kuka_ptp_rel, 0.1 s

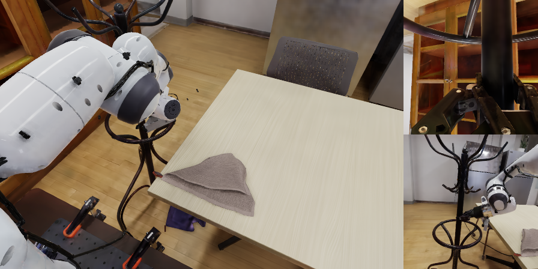R joints -3 77 26 -72 88 149 -149, 727 324 81, 40 81 -43, -89 45 1, 37. Camera 14 -338 799, 64 31 -71, 43 -90 0

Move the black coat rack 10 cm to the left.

PTP_REL {A1 -0.03, A2 -0.11, A3 0.05, A4 -0.08, A5 0.08, A6 0.09, A7 -0.02}
GRIP(0.2)
